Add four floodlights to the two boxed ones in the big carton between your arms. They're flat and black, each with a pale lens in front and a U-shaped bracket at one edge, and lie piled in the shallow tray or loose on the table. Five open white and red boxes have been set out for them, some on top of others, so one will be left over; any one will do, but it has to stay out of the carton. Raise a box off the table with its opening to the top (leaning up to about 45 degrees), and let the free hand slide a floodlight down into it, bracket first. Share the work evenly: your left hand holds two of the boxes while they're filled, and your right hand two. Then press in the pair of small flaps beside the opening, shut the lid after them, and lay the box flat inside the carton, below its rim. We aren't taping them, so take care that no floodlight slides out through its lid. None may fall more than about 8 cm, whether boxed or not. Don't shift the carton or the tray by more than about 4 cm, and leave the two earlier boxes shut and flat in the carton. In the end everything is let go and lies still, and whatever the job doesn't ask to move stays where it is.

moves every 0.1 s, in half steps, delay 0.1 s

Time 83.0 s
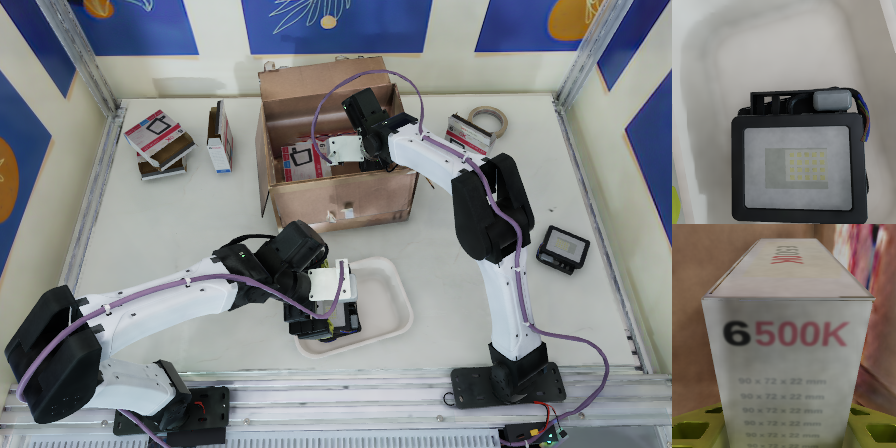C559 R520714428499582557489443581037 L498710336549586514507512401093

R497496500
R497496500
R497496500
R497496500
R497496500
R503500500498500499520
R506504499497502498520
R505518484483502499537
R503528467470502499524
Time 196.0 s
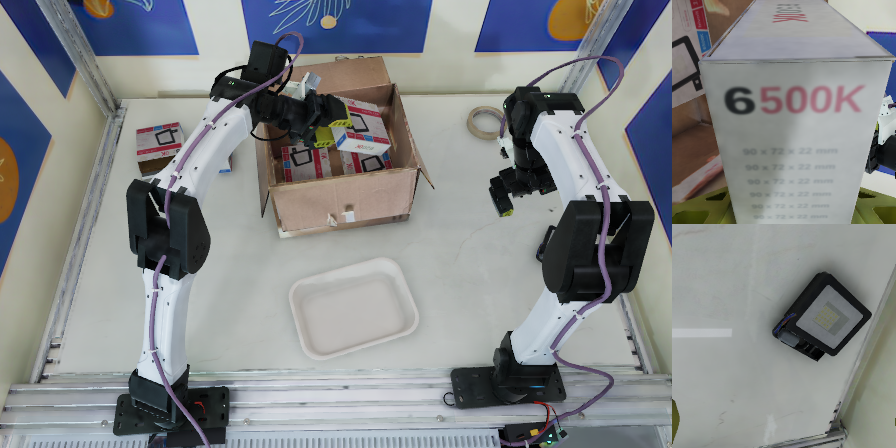C559 R597697380534594496593467518093 L507677410585552513551414507037

R526538482485542516500 L523610536485488503490
R539542479484552518500 L524614534488490506490
R544546479482556519500 L525616530491492505490
R540548478482556519500 L522612527495492506490
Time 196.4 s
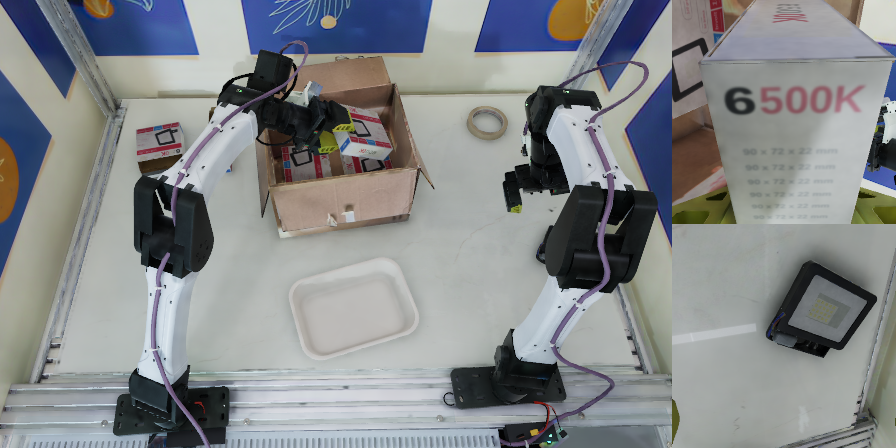C559 R604700380528595488596471498093 L509684411584552513550415514037

R537550475482554519500 L519608528496492505490
R532552472482550519500 L519604528498492506490
R523552470482546519500 L518604526499494507490
R515548471484538518500 L517600523499494507490
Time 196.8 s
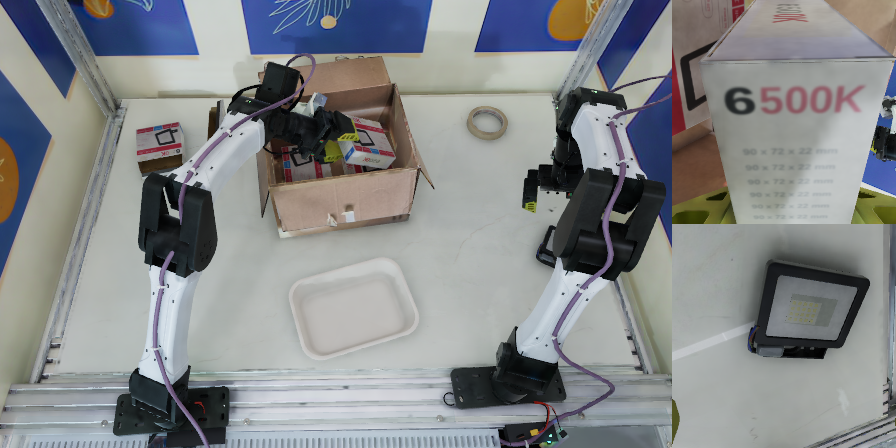C559 R613706380520596480593476473093 L511691411584552512550415517037

R504538475485528516500 L514592521499494507490
R500534480488522516500 L508576522501494506490
R502530484490518513500 L503564522502494504490
R502532484490518513500 L503558522502494504490
